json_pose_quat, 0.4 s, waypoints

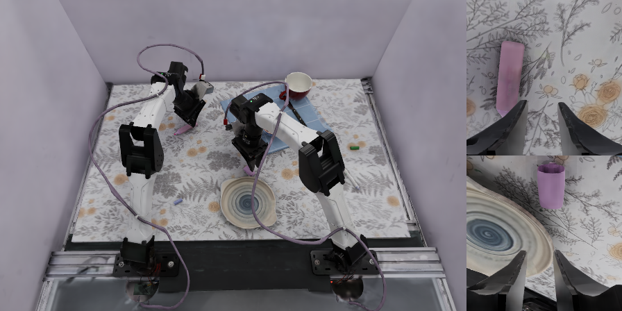R 307 -36 78, -12 14 -98, 61 -77 -18, 22. L 502 188 74, 24 -32 -92, -72 -69 5, 26. Camera -179 13 943, 52 2 -86, -1 -100 -3
{"right": {"position": [0.307, -0.036, 0.078], "rotation": [0.086, -0.940, -0.330, 0.034], "gripper": 0.022}, "left": {"position": [0.502, 0.188, 0.074], "rotation": [0.101, 0.902, -0.382, 0.174], "gripper": 0.026}}

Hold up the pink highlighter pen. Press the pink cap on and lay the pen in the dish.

{"right": {"position": [0.323, -0.021, 0.069], "rotation": [0.030, -0.940, -0.341, 0.006]}, "left": {"position": [0.510, 0.217, 0.070], "rotation": [0.103, 0.874, -0.438, 0.183]}}
